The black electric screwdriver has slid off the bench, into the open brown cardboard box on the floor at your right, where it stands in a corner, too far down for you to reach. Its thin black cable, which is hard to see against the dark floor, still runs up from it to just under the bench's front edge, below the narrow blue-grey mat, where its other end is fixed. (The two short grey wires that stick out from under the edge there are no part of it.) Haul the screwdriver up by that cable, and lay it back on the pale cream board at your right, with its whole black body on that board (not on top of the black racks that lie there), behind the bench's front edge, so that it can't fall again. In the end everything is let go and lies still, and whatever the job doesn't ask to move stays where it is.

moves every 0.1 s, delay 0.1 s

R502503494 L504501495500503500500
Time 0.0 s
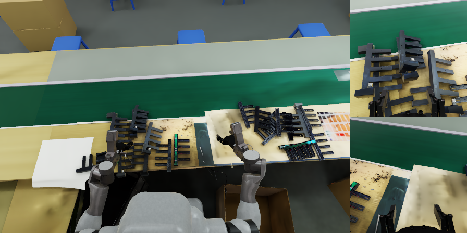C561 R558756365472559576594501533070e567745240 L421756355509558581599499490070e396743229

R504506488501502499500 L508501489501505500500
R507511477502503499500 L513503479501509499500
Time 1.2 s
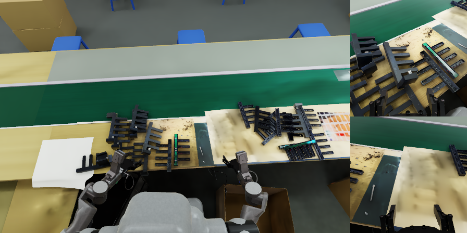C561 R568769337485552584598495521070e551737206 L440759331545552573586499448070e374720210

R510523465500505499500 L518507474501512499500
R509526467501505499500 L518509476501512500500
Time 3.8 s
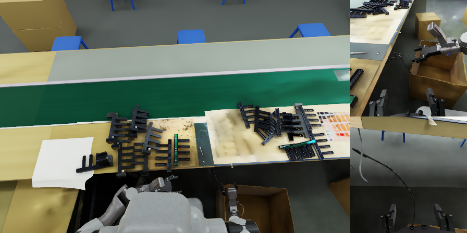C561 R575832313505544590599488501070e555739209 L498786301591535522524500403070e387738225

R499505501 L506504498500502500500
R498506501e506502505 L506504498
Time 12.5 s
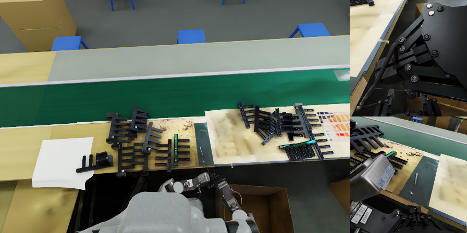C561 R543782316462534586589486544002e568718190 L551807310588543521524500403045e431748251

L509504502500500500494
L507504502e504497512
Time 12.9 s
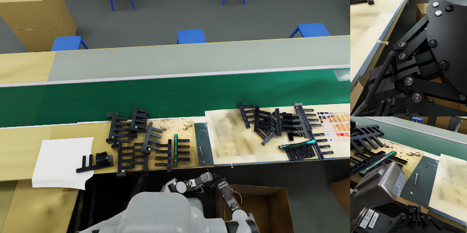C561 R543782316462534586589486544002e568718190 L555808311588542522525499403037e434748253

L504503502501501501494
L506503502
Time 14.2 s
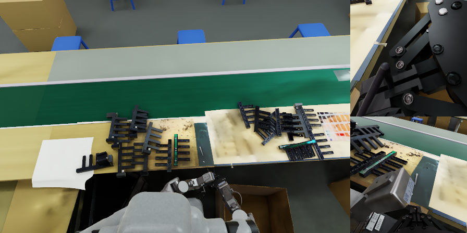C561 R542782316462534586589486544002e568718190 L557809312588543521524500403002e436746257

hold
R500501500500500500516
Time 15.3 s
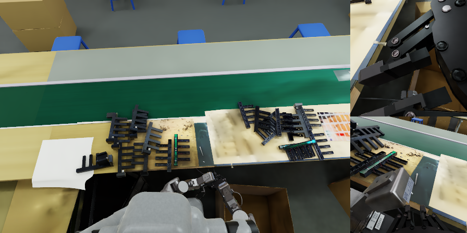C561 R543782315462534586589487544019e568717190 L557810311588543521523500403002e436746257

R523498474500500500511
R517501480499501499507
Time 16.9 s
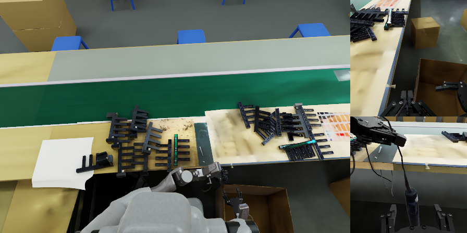C561 R570805298485526595599500516069e563723192 L564779317591537516517500402002e432743267

R503512508 L511464504e502492516
R501511513 L510469509
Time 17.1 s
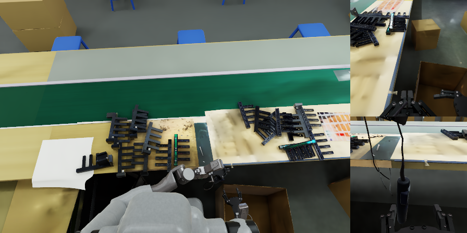C561 R571808300485526595599500515069e562725195 L566772318591537517518500402002e433741270

R499512517 L510471514
R498511517 L508474522
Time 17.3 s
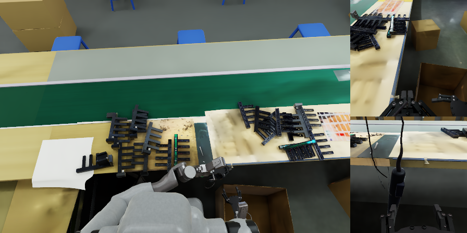C561 R571810302485526595599500515069e562728197 L567768320591538516517500402002e433740273

R499509513 L505482524
R499505508 L503489517e502489516
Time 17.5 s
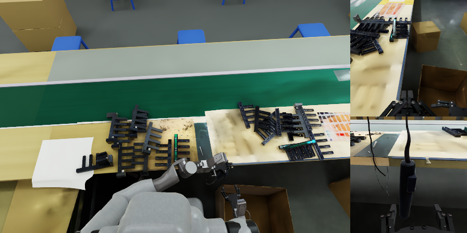C561 R570812305485526596599500515069e562730200 L568765324591538516517500401002e435738276

R500501503 L503490515e501489516
L503491515
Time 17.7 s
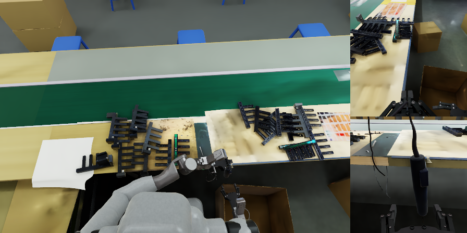C561 R570813306485526596599500515069e562731201 L568764327591538516518499402002e435736278

L503490515
L504489512
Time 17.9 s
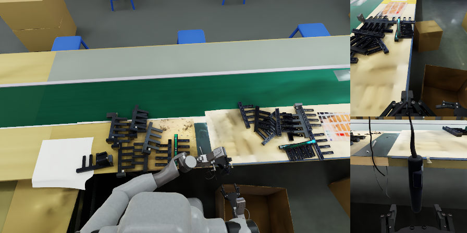C561 R570813307485525596599500515069e562731201 L568764330591538516517500402002e435735280

L504488510
L504487508501500497498e500491511
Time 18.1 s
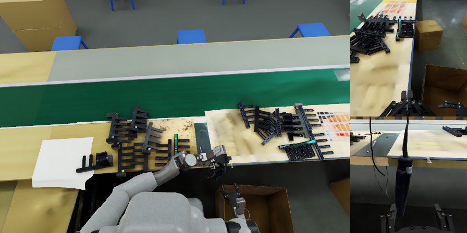C561 R570813307485525596599500515069e562731201 L568765332591539516517500401002e436734281

L504487508501500497498e500490512
L503489510503500498498
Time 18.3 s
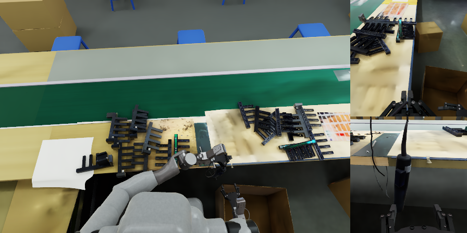C561 R570813307485525596599500515069e562731201 L568764333591538515517498402002e436733283

L503489510
L504488508
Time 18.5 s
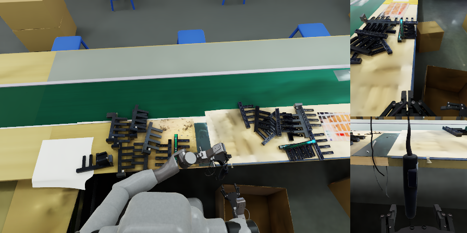C561 R570813307485526596599500515069e562731201 L568764334591538516518499402002e436732284

L504488506
L504488505e501495506
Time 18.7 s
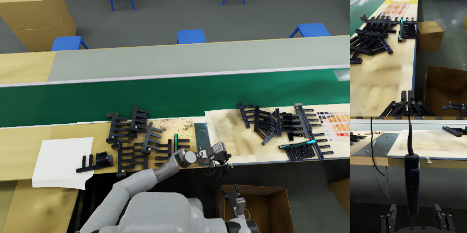C561 R570813306485526596599500515069e562731201 L568764335591538516517499402002e436731284

L503487504e500495506
L502489504
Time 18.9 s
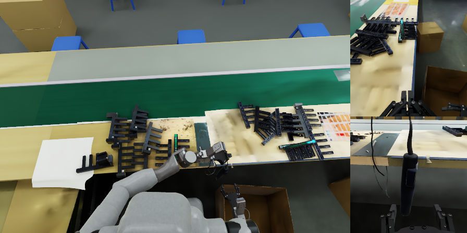C561 R570813306485526596599500515069e562731201 L568764335591538516517499402002e436731285

L503489503
L504489502
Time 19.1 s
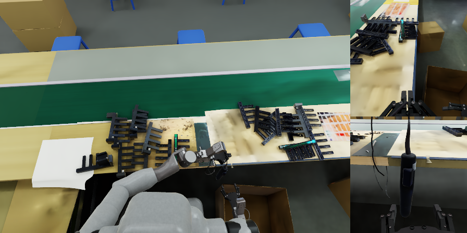C561 R570813306485526596599500515069e562731201 L568764335591538516518499402002e436730285

L503490502
L502492502
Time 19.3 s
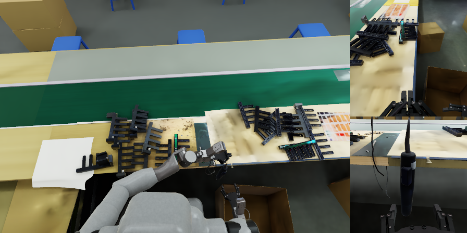C561 R570813306485526596599500515069e562731201 L568763335592537516517500402002e436730286

L501495502
L501498501
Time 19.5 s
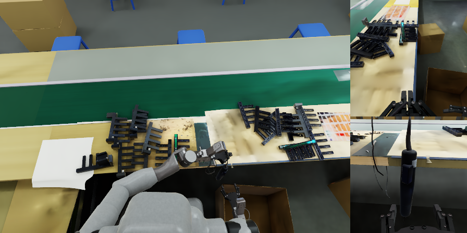C561 R570813306485526596599500515069e562731201 L569762336592536516517500402002e436730286

hold
hold
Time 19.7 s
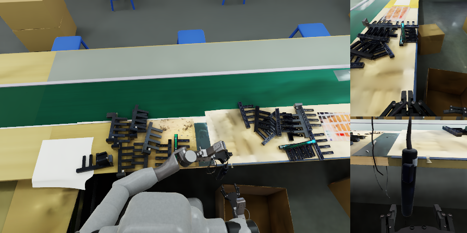C561 R570813306485526596599500515069e562731201 L569761336592536516517500402002e436730286

hold
hold
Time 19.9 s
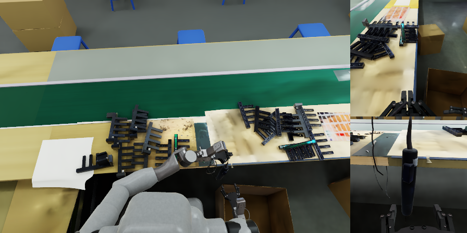C561 R570813306485526596599500515069e562731201 L569761336592536516517500402002e436730286

R497502507
R495504514499500501500
R490507525499500503500
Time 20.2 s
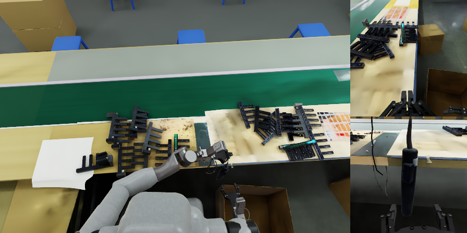C561 R570814308485526595599500515069e562732202 L569761336592536516517500402002e436730286

R488508531500501503500
R491505523
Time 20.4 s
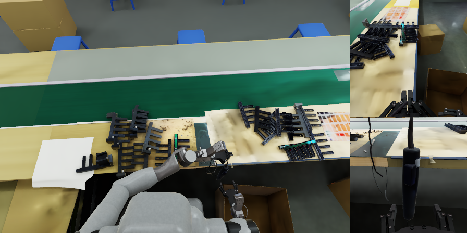C561 R568815313485527595599502515069e562734204 L569761336592536516517500402002e436730286

R492504520
R493506519500500502500
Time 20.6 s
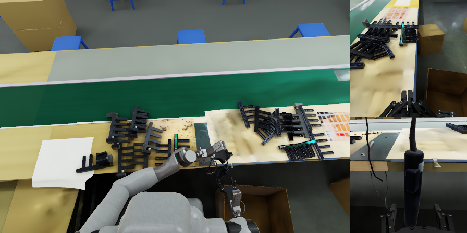C561 R567816317485526595599503514069e561736207 L569761336592536516517500402002e436730286

R494504517
R496504514500500501494
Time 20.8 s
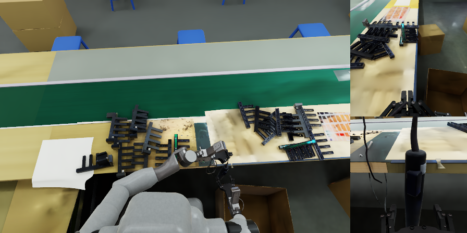C561 R565817320485526595599504514069e560738210 L569761336592536516517500402002e436730286

R496504513500500500494
R496503513500500500495
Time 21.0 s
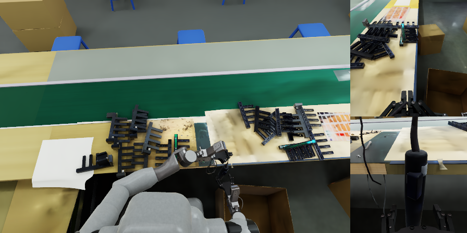C561 R565818323485526595599504514066e560739211 L569761336592536516517500402002e436730286

R497503511
R498502506
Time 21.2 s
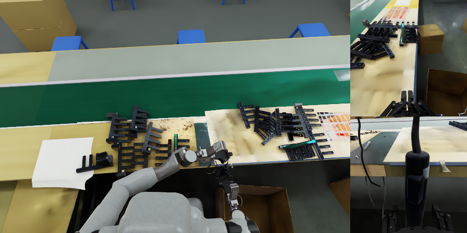C561 R564818325485526595599504514064e560740213 L569761336592536516517500402002e436730286

R498502505
R497503506
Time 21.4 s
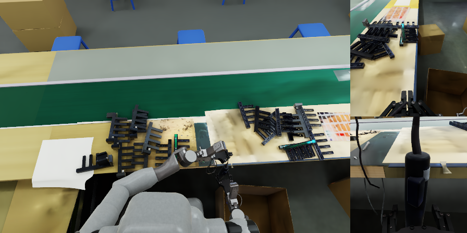C561 R564819326485526595599504514064e560740214 L569761336592536516517500402002e436730286

R497502508
R497502508
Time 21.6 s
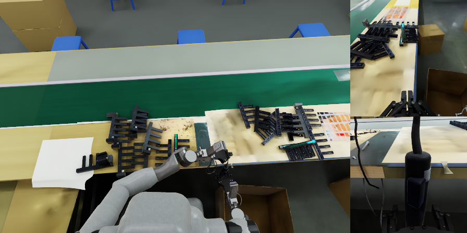C561 R564819327485526595599504514064e560741215 L569761336592536516517500402002e436730286

R498502507
R498502504500500500460
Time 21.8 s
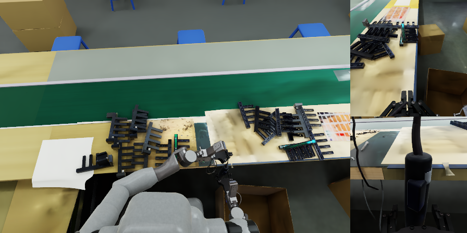C561 R564819328485526595599504514064e560741216 L569761336592536516517500402002e436730286

R498501502500500500460
R498501501500500500460
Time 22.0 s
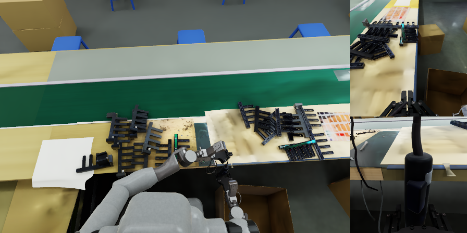C561 R564819329485526595599504514044e560741216 L569761336592536516517500402002e436730286

R498500501500500500465
R498500501500500501465
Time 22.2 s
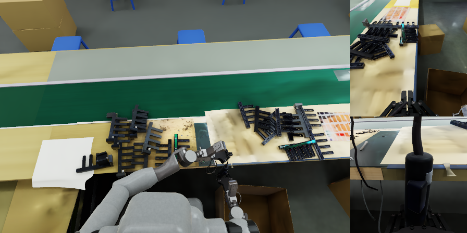C561 R564820329485526595599504514036e560741216 L569761336592536516517500402002e436730286

R498500501500500501465
hold
